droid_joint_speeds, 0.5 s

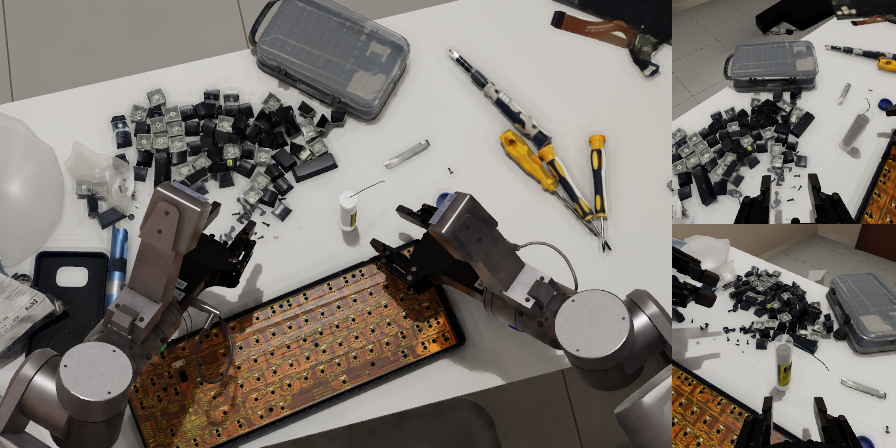R joints -27 25 -10 -124 4 29 21, 364 -98 62, 67 54 -51, 62 -78 0, 38. L joints 0 42 30 -125 -36 43 1, 406 70 99, 60 -56 -56, -68 -74 1, 34. Camera 113 31 1076, 26 -7 -96, -25 -97 0

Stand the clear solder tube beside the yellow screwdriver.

[0.03, 0.00, -0.06, 0.04, -0.03, -0.03, 0.01, 0.46, -0.07, 0.01, 0.09, 0.02, 0.05, -0.04, -0.08, 0.52]
